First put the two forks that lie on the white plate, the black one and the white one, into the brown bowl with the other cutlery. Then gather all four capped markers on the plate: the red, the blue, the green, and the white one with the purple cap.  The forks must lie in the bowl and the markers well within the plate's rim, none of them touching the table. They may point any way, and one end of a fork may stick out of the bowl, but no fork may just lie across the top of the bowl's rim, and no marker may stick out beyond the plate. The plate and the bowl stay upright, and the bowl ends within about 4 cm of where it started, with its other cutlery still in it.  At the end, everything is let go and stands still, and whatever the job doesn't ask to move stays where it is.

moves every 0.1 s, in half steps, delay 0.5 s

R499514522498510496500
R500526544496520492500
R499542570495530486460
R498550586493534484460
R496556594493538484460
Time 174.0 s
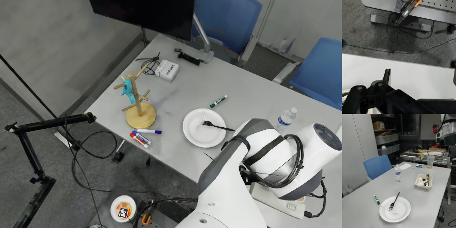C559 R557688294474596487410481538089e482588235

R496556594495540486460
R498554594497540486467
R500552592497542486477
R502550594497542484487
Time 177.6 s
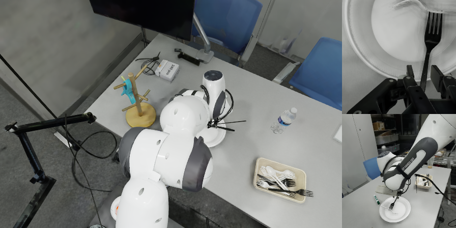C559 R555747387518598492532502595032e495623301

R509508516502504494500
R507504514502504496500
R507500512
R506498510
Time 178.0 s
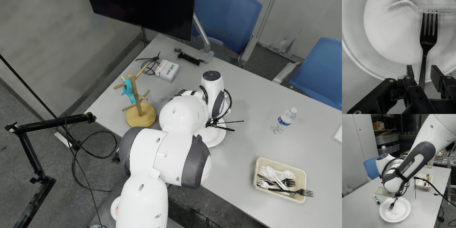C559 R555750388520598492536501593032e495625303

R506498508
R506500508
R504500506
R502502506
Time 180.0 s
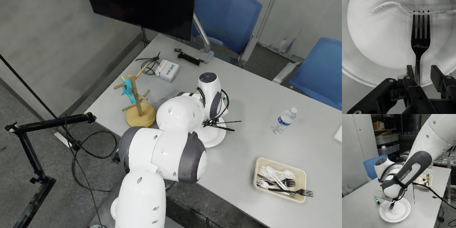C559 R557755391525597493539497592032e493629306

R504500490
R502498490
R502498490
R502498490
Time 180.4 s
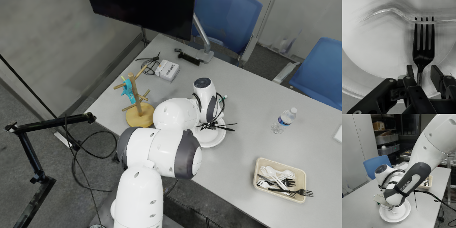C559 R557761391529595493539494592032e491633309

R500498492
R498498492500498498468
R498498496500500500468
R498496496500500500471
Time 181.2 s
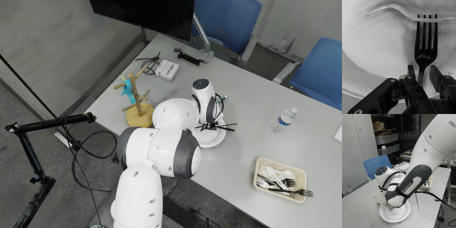C559 R558762391532595493538494592018e490634309

R498496498
hold
hold
hold
R516484495
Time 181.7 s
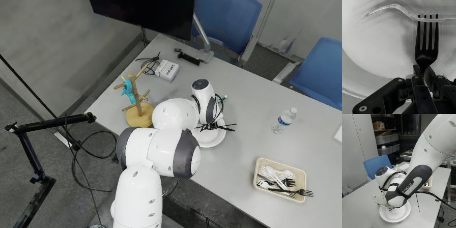C559 R558761390532594493538494592013e490633309

R533466487
R533436485500500502490
R525414485500498506490
R534398459500496510490
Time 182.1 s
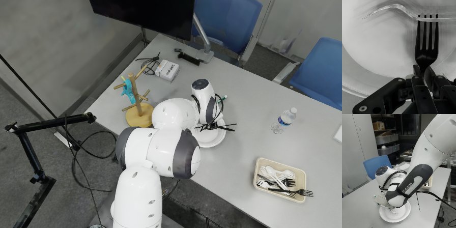C559 R557761390532595493538494592013e490632309

R549390432497494514490
R558416412497494514490
R560444406497494514490
R554470410497496514490
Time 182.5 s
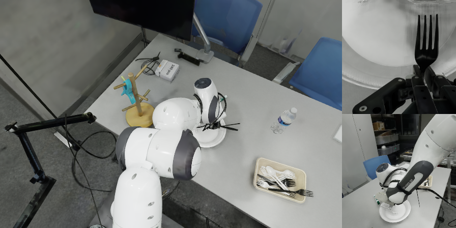C559 R562755389533594494539492592013e491629306

R549488420497494514490
R547498428499494514490
R549502434501494514490
R551502436503494512490
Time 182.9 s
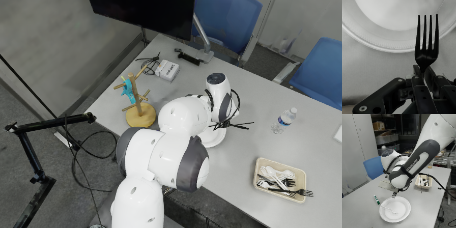C559 R572740380530595494539493592013e494620299

R553502438503494512490
R553500440505494512490
R555498440505494512490
R555498440505494512490
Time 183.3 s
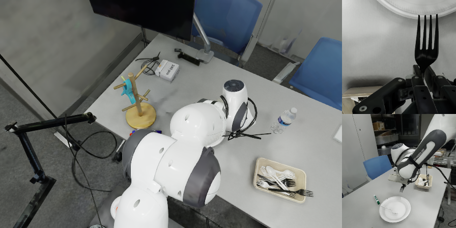C559 R581739367527596492538497592013e499615294

R554498442505494512490
R556500442505494512490
R556500444507494512490
R556500444507494512490
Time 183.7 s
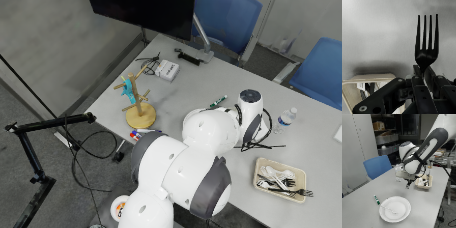C559 R591739355524597492537499593013e504613290

R558502444507494512490
R558506444505494512490
R558508446505494512490
R556520448506494510490
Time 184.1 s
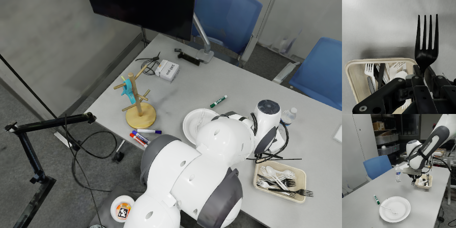C559 R600739344520598492537500593013e509613286

R556532452506494510490
R552542458506496510490
R543542476506496510490
R532550491506496508490
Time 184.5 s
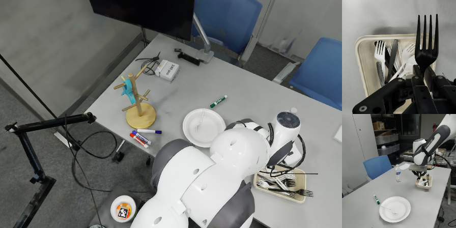C559 R609739332517598493536501593013e514613282

R524554507506496506490
R517556515506496504490
R517552517506496502490
R519546517506496502490
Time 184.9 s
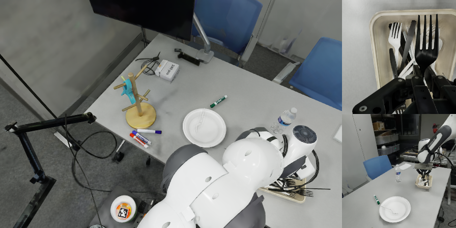C559 R615742321513599493535502594013e518614279

R519536515506496502490
R519530515506496502490
R519528515506496502490
R517530517506498502490
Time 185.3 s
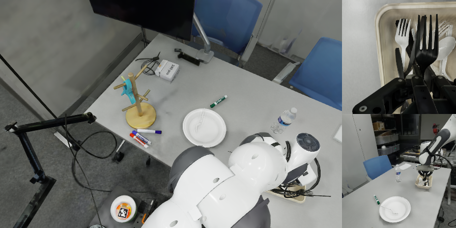C559 R615748319511599493535502594013e521616279

R515534517506498502490
R515534517506498502490
R515528517506498502490
R517522517506498502490
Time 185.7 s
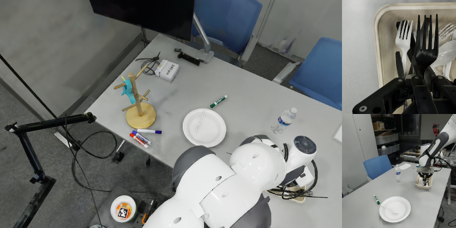C559 R615751319512599493534502594013e522618280

R517518517506498502490
R517514517506498502490
R517514517506498502490
R517514513
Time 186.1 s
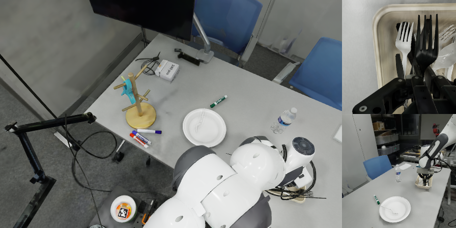C559 R615753319511599494534502594013e523618281

R514512509
R510508506
R504504504
hold
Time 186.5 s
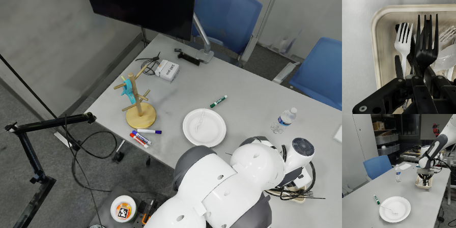C559 R615754320511599495534501594013e524620281

R496496500
R496496498
R496496498
R496496498
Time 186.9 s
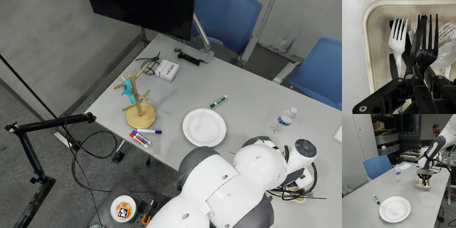C559 R617756321511599496533500594013e525622281

R496496498
R496496498
R496496498
R496496498
R496496498
R496496498
R496496498
R496496498
R496496498
R494496498
R494498496
R496498496
R496500496
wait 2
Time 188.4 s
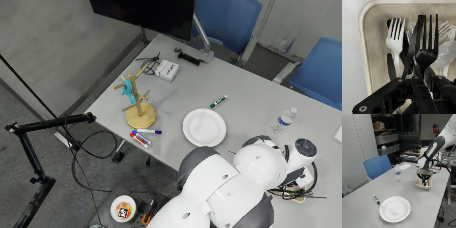C559 R618756321511599497533500594013e525622281

hold
hold
hold
R502498500500500500514
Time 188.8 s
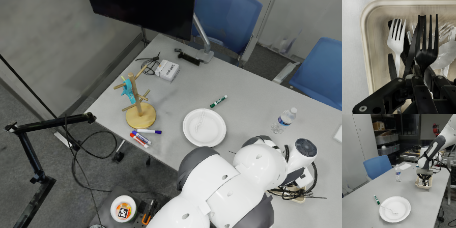C559 R617756321510599496533500594013e525621281

R502498500500500500511
R502496500500500500511
R500494500
R498460502500498500500
R496428504
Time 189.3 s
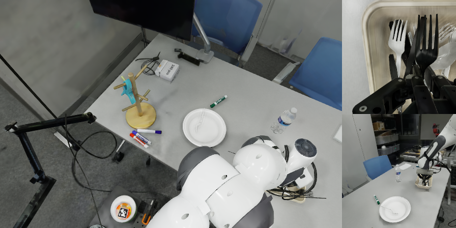C559 R617756321510599496533500594013e525621281

R469408531498480502508
R442402554498462504508
R423428567498456502506
R419456569498456502500
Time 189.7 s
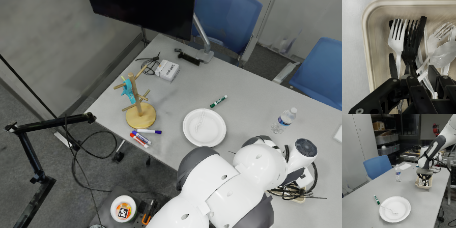C559 R617755321511599496534500594024e524620281

R421480563498458502500
R427496559496460502500
R434500557496460502500
R437502559498460500500
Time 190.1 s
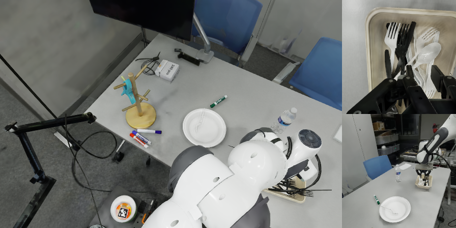C559 R612741328510599498522500598032e519614279

R437500563498460500500
R439498564500460500500
R439498566500460498500
R439498566500460498500
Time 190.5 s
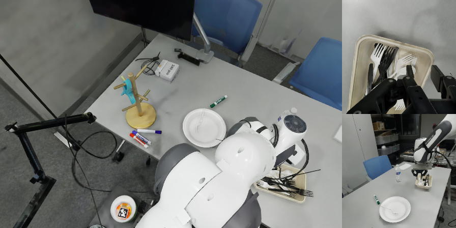C559 R600739339508600499503500600032e514610279

R441498566500460498500
R441498568500460498500
R443498568500460496500
R443498570500460496500
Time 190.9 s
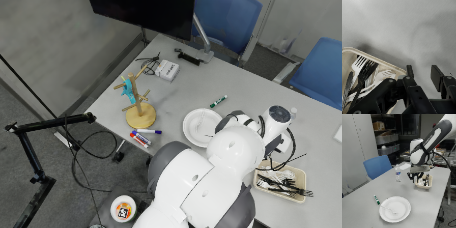C559 R589739349507600501484500599032e511610281

R445498572502460496500
R447498576502460496500
R451498578502460496500
R453500580502462496500
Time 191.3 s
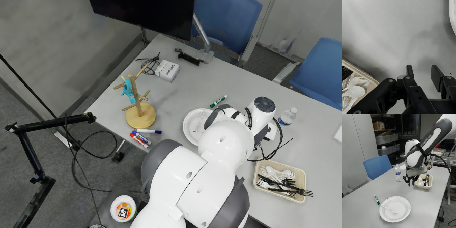C559 R579739358506600502468500595032e509610282

R453502582502462496500
R452506584502462496500
R452510584502460496500
R454516586500460496500
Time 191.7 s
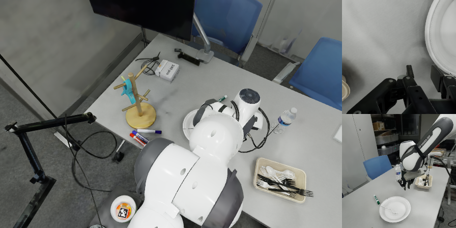C559 R566739369505600503448500585032e505610285

R454522586500460496500
R454526588500462496500
R458536584500462496500
R467542577500466496500
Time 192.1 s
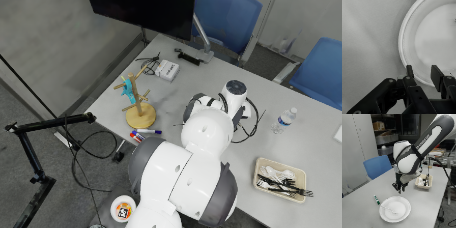C559 R556737379505600506433499574032e503610287

R477546567500470496500
R486544559502476496500
R494538554502480496500
R502530546502484496500
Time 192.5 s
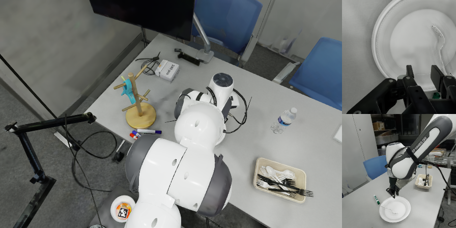C559 R546738389504600507420499560032e502613290

R508530540504486496500
R511530534504488498500
R511532530504490498500
R511534532504490498500
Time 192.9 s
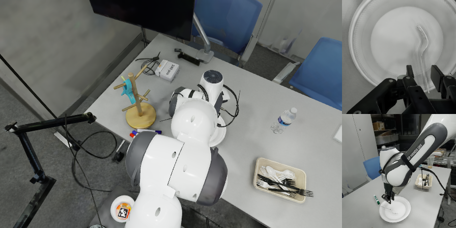C559 R539743394504600507413500550032e501617294

R511534532506490496500
R513534533506490496500
R513530531506492496500
R513524531506494498500
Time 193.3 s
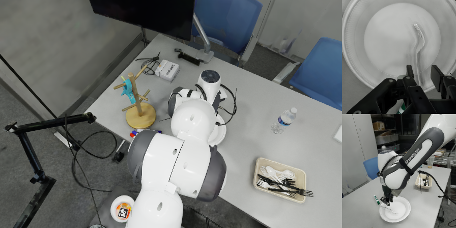C559 R538745396503600507411500545032e501619296

R515518531506494498500
R515514529506496498500
R515514529506496498500
R515514527506498498500
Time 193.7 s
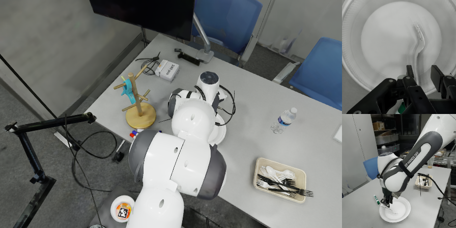C559 R538748396504600507409500542032e502620297

R513514523
R511512516
R506506510
R502500504
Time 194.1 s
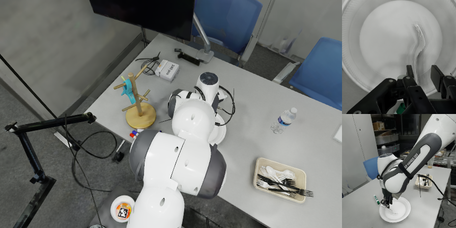C559 R538749397504600508409500541032e502621298

R498496500
R496494498
R498496496
R498496494
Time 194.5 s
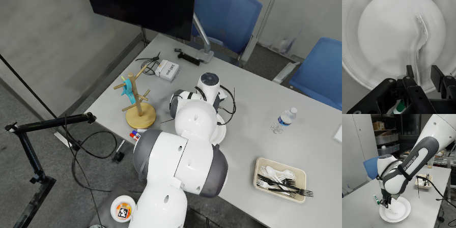C559 R540751400504599510409500540032e504623299

R498496494
R498496494
R498496494
R498496494
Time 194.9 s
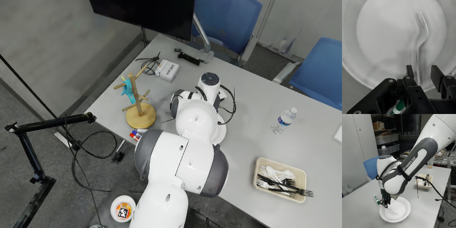C559 R540751401504599510408500540032e504624299

R498496494
R498496494
R498496494
R498498494
R498498494
R498498494
R500500496
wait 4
R502520498500498500500
R500538496498496500500
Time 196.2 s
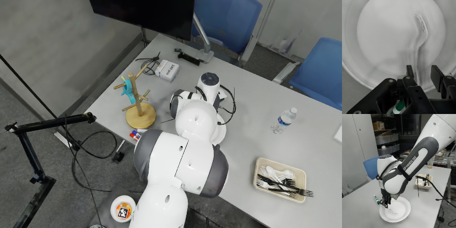C559 R539750400504599510408500540032e504623299

R500552496
R502562502500494498500
R504562508502494498500
R503556512504494498500
R505544514
R505532516
R505522516
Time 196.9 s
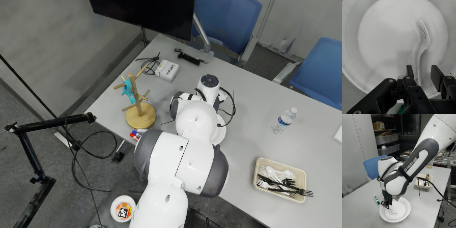C559 R539754398504600508408500540032e504624299

R505516516
R505514516
R505514516
R505514514
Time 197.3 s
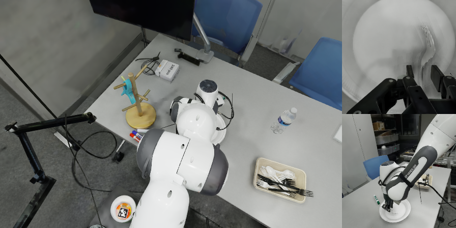C559 R539760397504600508408500539032e505627301

R505512512
R504508510500500500468
R502504508500500500468
R502500504500500500471
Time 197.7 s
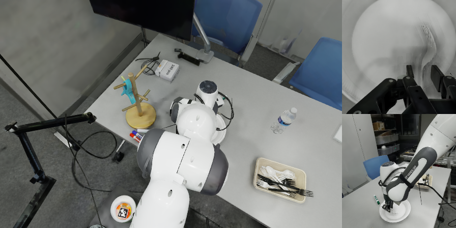C559 R539760397504600509408500538032e505628301

R500498500500500500481
R500496498498500500491
R498496496498500500495
R498498496498500500495
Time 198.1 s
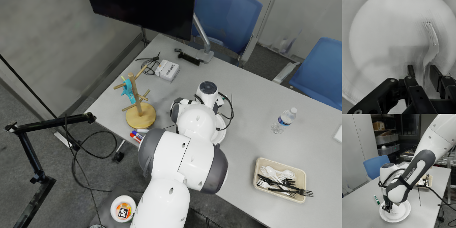C559 R540762399504599510407500538019e505629302

R498498494498500502495
R498498494
R498498494
R500498496
